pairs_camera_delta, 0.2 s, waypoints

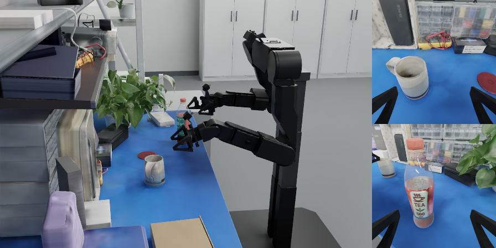R 42 -72 2079, -81 35 -47, -57 -28 77, 99. L -46 76 1688, -93 36 2, -12 -36 93, 99. Camera 795, 0 -94 -34

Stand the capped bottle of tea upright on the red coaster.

R: position x=-3 y=+8 z=-3 rotation rx=+0.0 ry=-1.3 rz=-0.6 | L: grip=-1
